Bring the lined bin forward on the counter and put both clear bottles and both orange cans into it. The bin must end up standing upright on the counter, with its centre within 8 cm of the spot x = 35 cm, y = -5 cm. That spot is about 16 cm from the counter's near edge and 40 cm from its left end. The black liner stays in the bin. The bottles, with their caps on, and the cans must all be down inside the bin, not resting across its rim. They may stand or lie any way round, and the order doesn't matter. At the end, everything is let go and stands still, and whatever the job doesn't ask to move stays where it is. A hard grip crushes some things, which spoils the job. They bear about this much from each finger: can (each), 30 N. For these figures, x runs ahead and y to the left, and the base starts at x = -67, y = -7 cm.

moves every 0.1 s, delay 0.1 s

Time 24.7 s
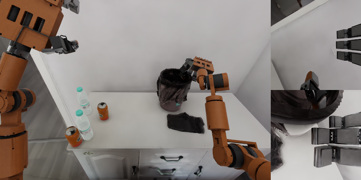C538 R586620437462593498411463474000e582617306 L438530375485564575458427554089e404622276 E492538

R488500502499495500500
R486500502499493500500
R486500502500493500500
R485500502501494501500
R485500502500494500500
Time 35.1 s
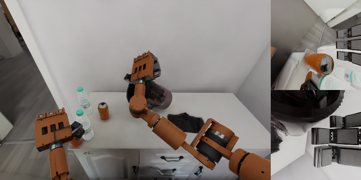C538 R520608420549585521423553464000e560612303 L417647343500600499403500524089e422636212 E492538

L499502500
hold
hold
hold
L500500500500500500464
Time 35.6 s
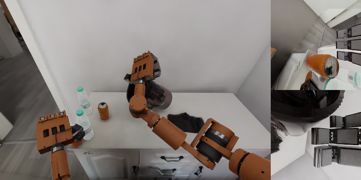C538 R520608420549585521423553464000e560612303 L417648343500600499403500524089e420636211 E492538

L500500500500500500464
hold
hold
hold
hold
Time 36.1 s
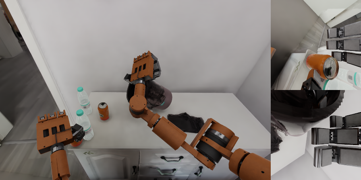C538 R520608420549585521423553464000e560612303 L417647343500600500403500524053e418637212 E492538

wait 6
L498489502503499501500e495501503
L491461506512497503500e480505512
L484429507524494506500e463508523
L481409502532493507500e453508531
L483406493534494506500e451504533
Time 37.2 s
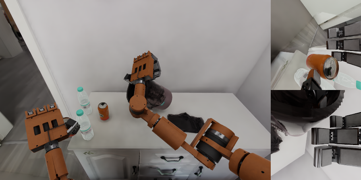C538 R520608420549585521423553464000e560612303 L412622345493595529402488515053e408639219 E492538

L488419486531496504500e457500530
L493448487521498502500e471498520
L497480494508499501500e489499507
L499496499
hold
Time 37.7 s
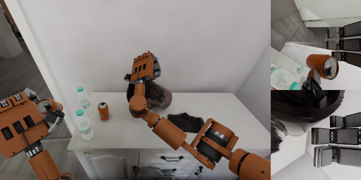C538 R520608420549585521423553464000e560612303 L408599341488581557402482505053e395639229 E492538

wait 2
L504502506499502499500e501500503
L515510521498506494500e506499512
L530518540497512487500e512498524
L545522553497516481500e518495533
L559523561496519476500e523492541
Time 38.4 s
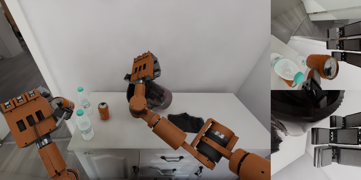C538 R520608420549585521423553464000e560612303 L420606355511583554402499521053e399638238 E492538

L569519563495520473500e525488545
L575513559495520472500e526483546
L576505552495520471500e525480543
L572499542495518473500e523479538
L562494532496514476500e521480532
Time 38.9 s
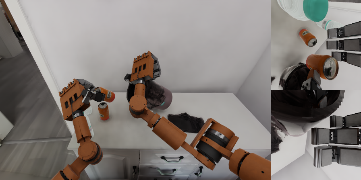C538 R520608420549585521423553464000e560612303 L458613384567566533428547551053e411631258 E492538

L547492522497510482500e516483524
L528494512498506489500e510489514
L511497504499502496500e504495505
L502499501
hold
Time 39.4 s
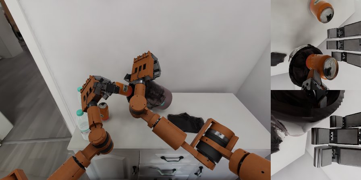C538 R520608420549585521423553464000e560612303 L472610390581554524443561556053e417625266 E492538

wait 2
L504503501e501498501
L515511503499501499500e505495506
L525519505498501498500e509490510
L529525507e512486514
L530526508e514483516
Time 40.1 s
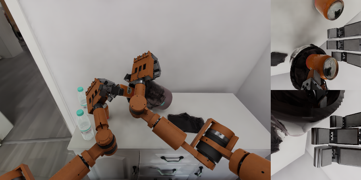C538 R520608420549585521423553464000e560612303 L481618392582552522445563555053e420622270 E492538

L524523508501499501500e514481516
L516517507502498501500e513482514
L509511506503498502500e511485511
L504505504502499502500e507491506
L502501502e503496503
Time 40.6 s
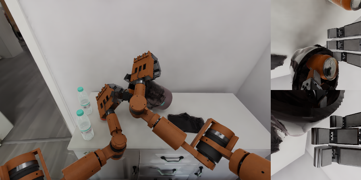C538 R520608420549585521423553464000e560612303 L488628395581553525443561555053e425615276 E492538

hold
hold
hold
hold
L500499500500500500526
L499500500500500500526
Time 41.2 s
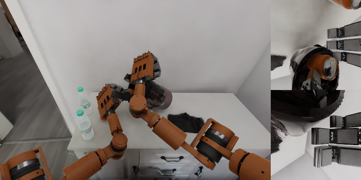C538 R520608420549585521423553464000e560612303 L489627395581553525443560556072e426614276 E492538

L500500500500500500507
hold
hold
hold
hold
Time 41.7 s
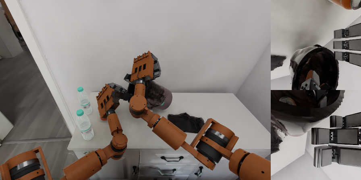C538 R520608420549585521423553464000e560612303 L489627395581553525443560556078e425614276 E492538

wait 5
L497500501e498500501
L491499505500500504500e492500504
L484499510499501508500e484499508
L475498514498502512500e474498512
L467497517498503515500e465496515
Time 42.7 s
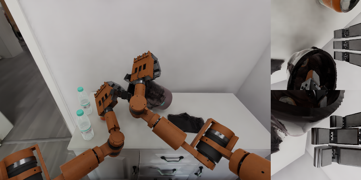C538 R520608420549585521423553464000e560612303 L483627399575562523437555556078e418613279 E492538

L460494518498504517500e459493517
L454491518497504520500e454490517
L451489516497504522500e451486516
L448486513497505524500e448481515
L444485510497505525500e445478512
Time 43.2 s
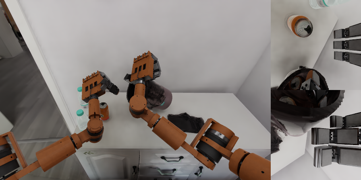C538 R520608420549585521423553464000e560612303 L459623407546588514425530559078e395608287 E492538

L444483506498504525500e447475508
L443481502497504525500e448473505
L445480499497505524500e450472501
L448480496498504523500e454472498
L453482494498504521500e460474495
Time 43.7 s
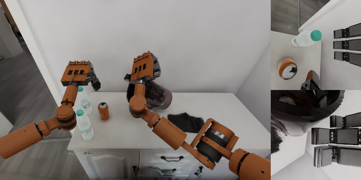C538 R520608420549585521423553464000e560612303 L429613408501600507424496565078e370595290 E492538

L460483493498503518500e466477494
L467486493499502514500e473481494
L477490494499502510500e481486494
L486494496499501506500e489491496
L495497499e496496499
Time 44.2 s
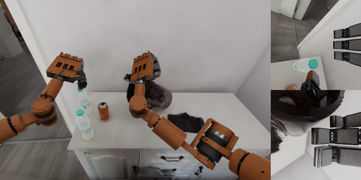C538 R520608420549585521423553464000e560613303 L414607405478597505429480568078e357586287 E492538

hold
hold
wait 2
R505498502500500502500
R511497504499500505500
R513497505498500506500
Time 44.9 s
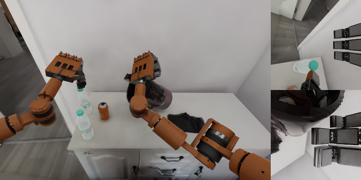C538 R522608420546586520422551464000e561613303 L414607405478597505429480568078e356586287 E492538

R513497505498501506500
R513497505498500506500
R513497505498500506500
R509498503498500504500
R508499503499500504500
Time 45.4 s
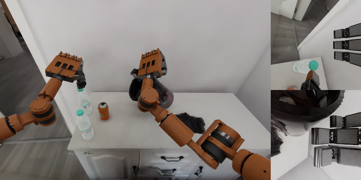C538 R529606422538591517417541463000e565614304 L414607405478597505429480568078e356586287 E492538

R511499504499500505500
R514499505498500506500
R514499505497500506500
R514499505498500506500
R511499504498500505500
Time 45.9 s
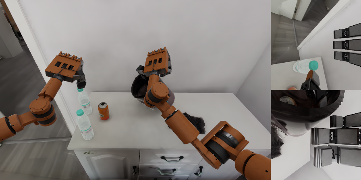C538 R535606425529595514413532462000e569615305 L414607405478597505429480568078e356586287 E492538

R512500504498500505500
R512500505498500506500
R514501505498500506500
R513501504498500506500
R513501505498500506500
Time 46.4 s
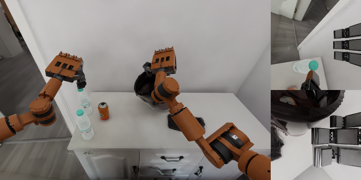C538 R542606427519598510411522461000e573616306 L414607405478597505429480568078e356586287 E492538

R512500504498500505500
R512501504498500505500
R512502505498500506500
R513503505498500506500
R513502505498500506500
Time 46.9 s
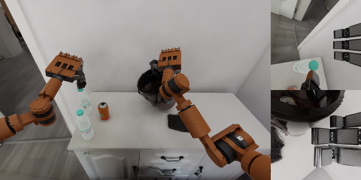C538 R548607429510599506409511460000e576616307 L414607405478597505429480568078e356586287 E492538

R513502505498500506500
R512502504499500505500
R511503504499500505500
R512504504498500506500e502502498
R513504504498500506500e501501498
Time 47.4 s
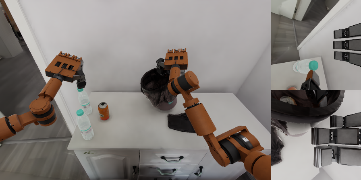C538 R555609432499600503408501460000e580617307 L414607405478597505429480568078e356586287 E492538

R512504504498500506500
R512504505498500506500
R510504504498500506500
R511504504498500505500
R511505504498500506500
